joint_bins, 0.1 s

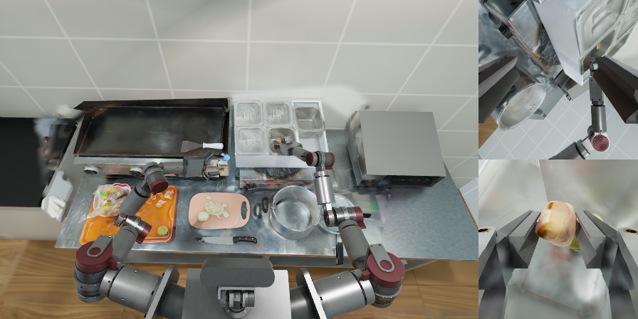R joints 160 -79 -85 -35 18 55 -17, 768 -208 260, 74 27 -62, 34 -94 -1, 32. L joints 33 80 -63 -88 -47 74 -113, 549 96 348, 42 -71 -56, 64 -20 74, 69. Camera -109 -4 1399, 55 1 -83, 3 -100 1

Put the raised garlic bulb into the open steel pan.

129 128 128 134 128 124 126 66 128 128 128 128 128 128 128 216
